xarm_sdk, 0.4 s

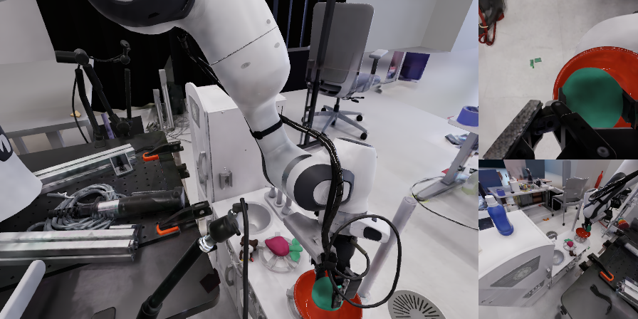R 590 -263 139, -17 -28 -94, 5 96 -29, 57. Camera 301 -487 701, 29 78 -55, 94 -34 0
arm.set_servo_cartesian([589.9, -262.9, 139.3, -162.9, -8.7, 174.5])
arm.set_gripper_position(549)

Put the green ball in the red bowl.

arm.set_servo_cartesian([599.1, -270.7, 89.5, -160.5, -9.3, 175.9])
arm.set_gripper_position(155)
